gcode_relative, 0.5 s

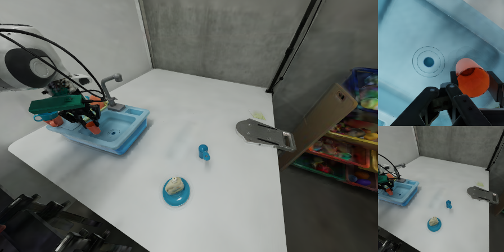R 486 219 111, 2 0 -100, -63 77 -1, 42. Camera 288 -335 483, 67 28 -69, 39 -92 1

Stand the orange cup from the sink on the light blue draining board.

G91 G1 X-10.4 Y37.0 Z48.4 A0.1 B-0.2 C18.7 S1.4
